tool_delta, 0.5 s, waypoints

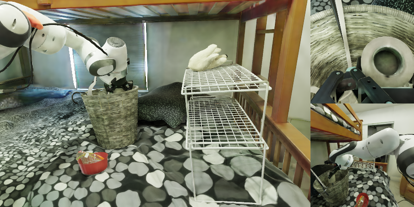R -193 290 1097, -10 79 61, 99 2 14, 63. Camera 506, -1 30 95, 100 2 0

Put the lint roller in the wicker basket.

R490499516499499503460
